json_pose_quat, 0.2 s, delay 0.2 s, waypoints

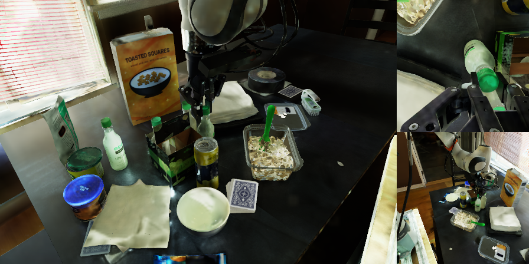R 554 15 157, 0 0 -100, 31 95 0, 25. Camera 206 496 533, 49 -63 -60, -81 -58 -5
{"arm": {"position": [0.554, 0.015, 0.157], "rotation": [0.002, -0.155, -0.988, 0.000], "gripper": 0.025}}

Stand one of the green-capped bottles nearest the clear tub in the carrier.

{"arm": {"position": [0.554, 0.015, 0.219], "rotation": [0.002, -0.154, -0.988, -0.001], "gripper": 0.000}}
